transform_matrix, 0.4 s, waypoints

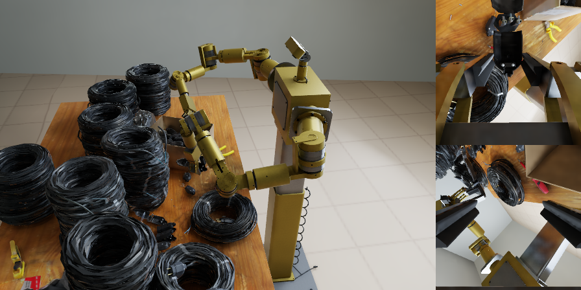R 417 -110 258, -23 84 -50, -52 -54 -67, 91. L 421 141 229, -18 -44 -88, -50 -73 47, 44. Camera 492 1559 1326, -9 -82 -56, -99 11 0
right matrix: 0.824 -0.515 -0.235 0.417 -0.099 -0.540 0.836 -0.110 -0.558 -0.666 -0.496 0.258; gripper: 0.091
left matrix: 0.850 -0.496 -0.176 0.421 -0.518 -0.732 -0.442 0.141 0.090 0.468 -0.879 0.229; gripper: 0.044

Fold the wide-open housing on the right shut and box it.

right matrix: 0.824 -0.515 -0.235 0.417 -0.099 -0.540 0.836 -0.110 -0.557 -0.666 -0.496 0.258
left matrix: 0.897 -0.372 -0.238 0.401 -0.439 -0.684 -0.583 0.059 0.054 0.627 -0.777 0.281; gripper: 0.030
